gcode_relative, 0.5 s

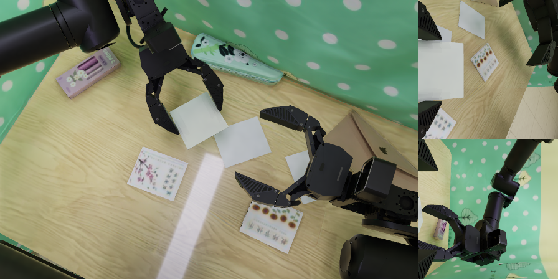R 337 -63 204, 2 99 -10, 100 -2 0, 107. L 368 24 109, -44 -66 -61, -76 63 -13, 88. Camera 184 -72 765, 23 9 -97, 38 -93 0

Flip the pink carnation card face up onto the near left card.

T1 G91 G1 X-1.2 Y10.1 Z10.8 A7.4 B-0.3 C-0.8 S107.8
T2 G91 G1 X-14.5 Y-14.3 Z67.6 A-11.6 B6.9 C5.0 S76.9
